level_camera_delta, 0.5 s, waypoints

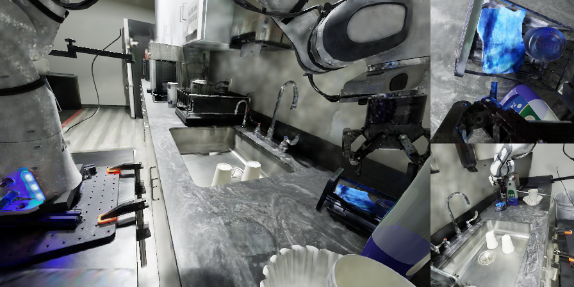R 360 161 297, 22 97 -12, 85 -25 -47, 74. Camera 299, 4 39 92, 99 -11 0

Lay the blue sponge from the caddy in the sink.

R497514505508511505500
